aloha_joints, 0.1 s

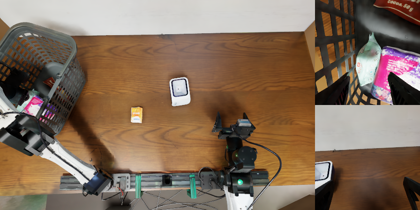R joints -3 1 1 -6 1 1, 242 -261 184, 99 -6 -9, -6 -100 2, 97. L joints 46 137 133 -73 5 69, 366 618 134, 22 11 -97, -35 -92 -18, 53. Camera 39 30 944, 32 0 -95, -2 -100 0
[0.811, 2.395, 2.328, -1.271, 0.088, 1.198, 0.55, -0.048, 0.010, 0.014, -0.098, 0.017, 0.010, 1.00]

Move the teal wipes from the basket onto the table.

[0.833, 2.463, 2.363, -1.234, 0.145, 1.278, 0.55, -0.048, 0.010, 0.014, -0.098, 0.017, 0.010, 1.00]
